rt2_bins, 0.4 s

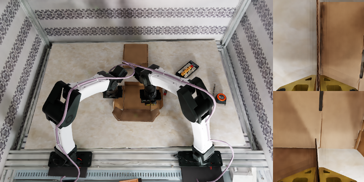R 268 -80 56, -10 -4 -99, 2 -100 3, 1. L 331 116 42, 26 5 -96, -2 -100 -5, 1. Camera -179 -23 966, 50 1 -87, 0 -100 -2

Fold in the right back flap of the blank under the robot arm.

0 129 128 128 129 122 127 172 127 128 128 128 129 128 255
